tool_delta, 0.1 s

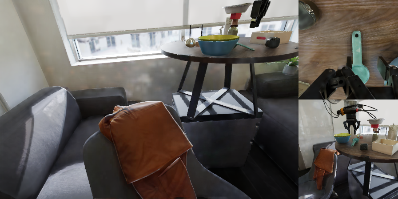R 481 48 748, -8 99 8, -75 0 -66, 47. Camera 160, -3 47 88, 100 7 0

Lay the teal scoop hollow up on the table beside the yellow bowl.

R504497501502504503499
